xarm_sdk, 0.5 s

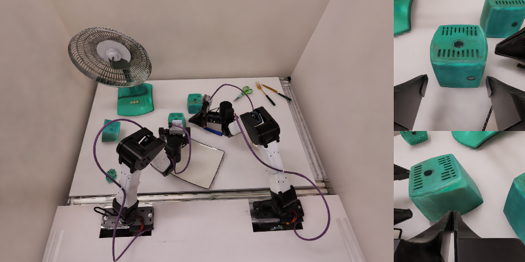R 455 36 53, 27 96 -6, 94 -28 -18, 0. L 388 114 60, 99 -2 -12, -2 -100 -2, 81. Camera -210 42 964, 55 -3 -84, -5 -100 0
right.set_servo_cartesian([455.2, 36.1, 53.0, -109.5, -79.0, 3.3])
right.set_gripper_position(0)
left.set_servo_cartesian([388.0, 114.4, 60.0, -169.1, -82.8, -11.9])
left.set_gripper_position(837)

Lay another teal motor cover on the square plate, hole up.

right.set_servo_cartesian([451.4, 47.2, 51.0, -109.8, -79.2, 3.3])
left.set_servo_cartesian([406.4, 111.7, 64.1, -177.1, -83.8, -4.5])
left.set_gripper_position(850)
